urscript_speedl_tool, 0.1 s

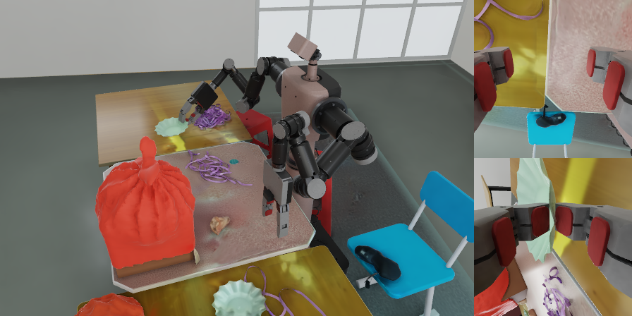R -318 1182 2084, -64 58 -51, 45 81 37, 9. L 143 1105 1172, 0 100 1, -36 -1 93, 106. Camera 1264, 0 56 83, 100 0 0

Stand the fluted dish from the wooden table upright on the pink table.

speedl(in_tool([-0.003, 0.001, 0.004, 0.00, 0.00, 0.00]), a=5) # right
rq_move(234) # right
speedl(in_tool([0.000, 0.000, 0.000, 0.00, 0.00, 0.00]), a=5) # left
rq_move(2) # left
